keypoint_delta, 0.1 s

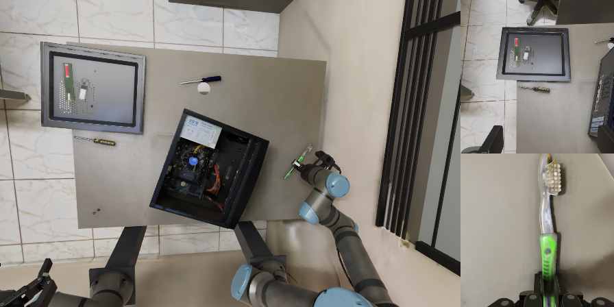R 488 1042 -250, 0 100 0, 79 0 -61, 14. L -320 530 -296, 4 88 47, 100 -1 -7, 88. Camera 1058, 18 97 -17, 98 -18 0

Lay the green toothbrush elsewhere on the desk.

R500493500511499492489499508
